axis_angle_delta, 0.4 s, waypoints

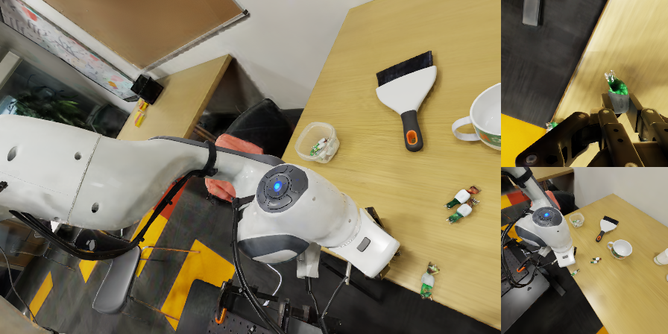R 362 -293 47, 2 -2 -100, 98 19 2, 20. Camera 239 -514 631, 37 72 -59, 26 -69 -67

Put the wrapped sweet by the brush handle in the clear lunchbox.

position: 13.1 10.3 5.3; rotation: 0.03 0.05 1.00 24.0; gripper: 0.0
